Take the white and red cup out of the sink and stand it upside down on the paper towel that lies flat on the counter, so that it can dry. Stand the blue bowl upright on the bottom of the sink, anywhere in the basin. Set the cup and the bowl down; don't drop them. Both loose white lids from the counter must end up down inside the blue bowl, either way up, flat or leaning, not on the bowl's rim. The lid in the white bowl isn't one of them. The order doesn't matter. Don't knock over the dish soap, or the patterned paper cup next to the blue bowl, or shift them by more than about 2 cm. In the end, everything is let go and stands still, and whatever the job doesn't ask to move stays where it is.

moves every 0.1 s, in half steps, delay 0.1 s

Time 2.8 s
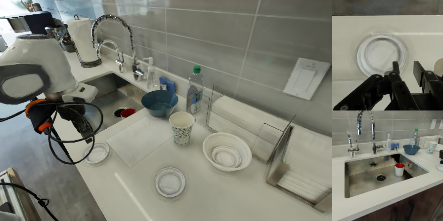C538 R423610351500600500431500573028e369468280

R497520503
R492542506
R492556506
R494566506
R495564507
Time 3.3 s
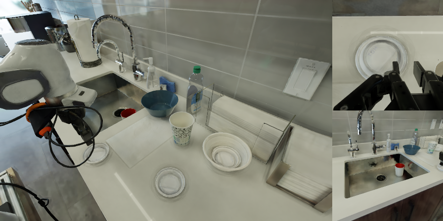C538 R422614351501600501431500573028e371468283

R497562509
R499546510
R499532510
R499518510
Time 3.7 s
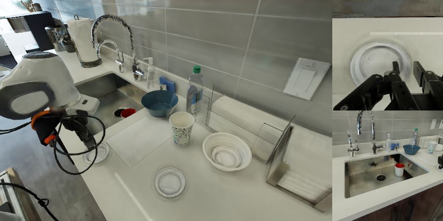C538 R422621351500600501431500573028e376468289

R500510511
R502508511
R502506511
R501506509
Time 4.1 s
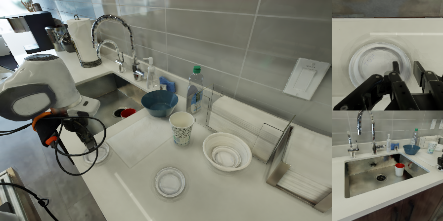C538 R422621351500600501431500572028e378468291

R501506504
hold
hold
hold
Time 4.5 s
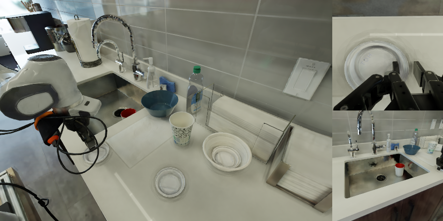C538 R422622352500600500431500573028e379468292

R503496497
R503496497
R503496499
hold
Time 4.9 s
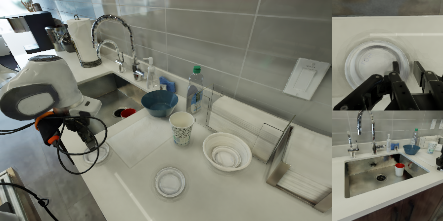C538 R422622352500600500432500573028e379468292

hold
hold
hold
R499498497500500500472
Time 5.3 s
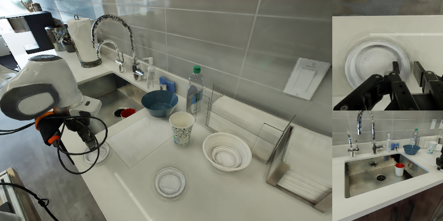C538 R422622352500600500431500573028e379468292

R499498497500500500472
R499496497500500500474
R499496497500500500484
R499498497500500500489
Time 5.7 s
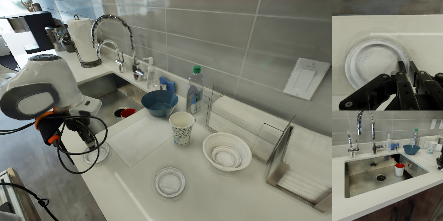C538 R422622353500600501431500573011e379468292

R498500495497500501489
R499474497497500501490
R501446498
R521406524
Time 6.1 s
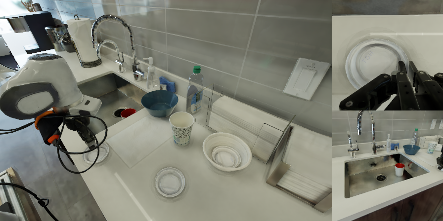C538 R422620352500600500431500573010e377468290

R542376549
R568374577
R585386595
R600414609
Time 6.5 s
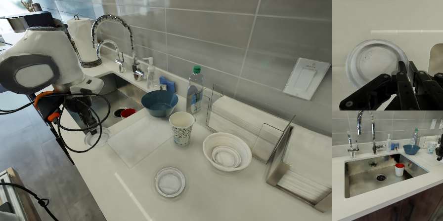C538 R430602361502600501432500573010e372468285

R606440620
R616466629496498505490
R619484637495498507490
R625500641493498508490
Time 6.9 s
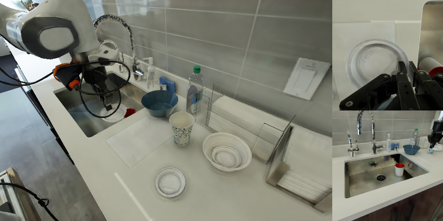C538 R445589377503600503432500573010e379469292

R628510644493498508490
R631522647494498506490
R631530647494500506490
R626548642494500506490
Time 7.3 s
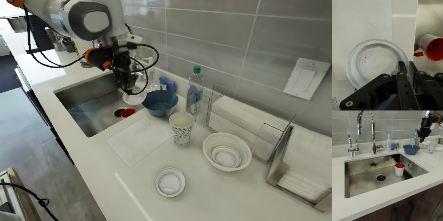C538 R462587397503600502431500573010e393475307

R623560638494500506490
R597580610494500506490
R574594585494500504490
R545582554494498504490
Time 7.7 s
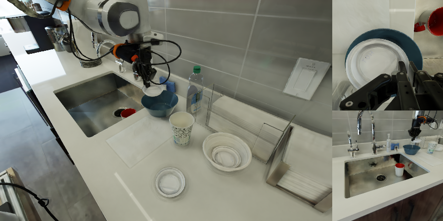C538 R477592412501600502432500573010e405484320

R525560532495498502490
R512536519
R506524513
R502520507
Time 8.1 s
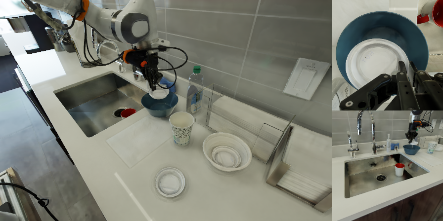C538 R480597416501600502432500573010e410490325

R498524506
R498524506
R501520504
R501512503
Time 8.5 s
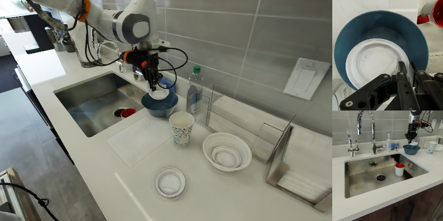C538 R479599416500600500431500573010e410491326

R502504501
hold
R501494498
R499496497
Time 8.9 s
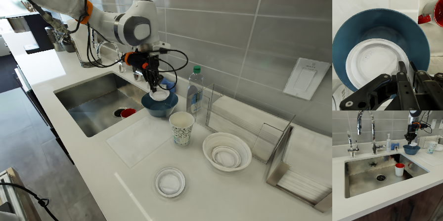C538 R480600417500600499431501573010e411492327

R497498497
R497498497
R497498497
R497498497
R497498497
R497498497
R498526499
R497552501
R499580502
R502600505
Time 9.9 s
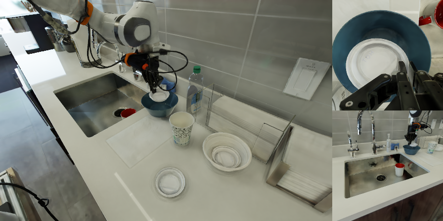C538 R479603416499600498431501572010e412493328

R507598509
R509586512
R511556512
R511530512
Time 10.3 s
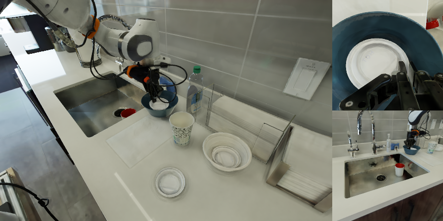C538 R478616415498600498431501572010e414497330

R511512510506500496490
R511506510506500496490
R508506507
R503508503
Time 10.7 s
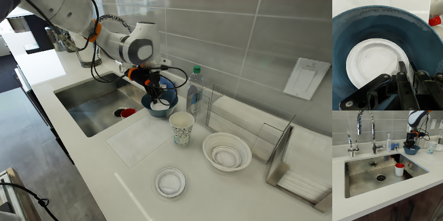C538 R480617417500600500431500572010e414498331

R500508500
R499506497
hold
hold
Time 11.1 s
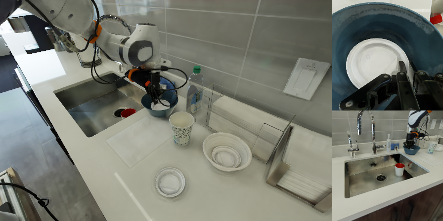C538 R480618417500600500431500572010e415499331

hold
hold
R500498500499500502518
R500498500499500502518
R500476500499500502518
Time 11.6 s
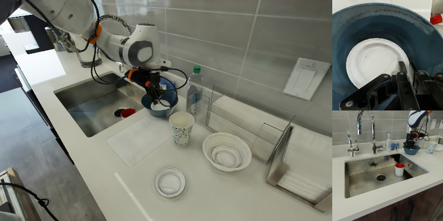C538 R480618417500600500431500572018e414498331

R500454500499500502510
R500428500
R497408497
R496406463
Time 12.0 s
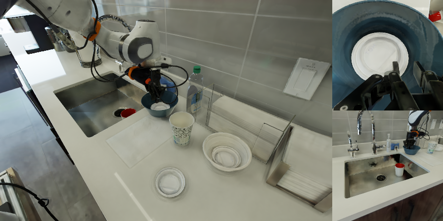C538 R481612417501600501431500572028e414496329

R498410434
R498428389
R497444357
R492458334498502506500
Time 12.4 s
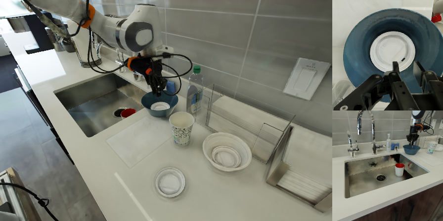C538 R485601407502600500431501572028e411489322

R489468325
R489476327
R489480331
R488486333
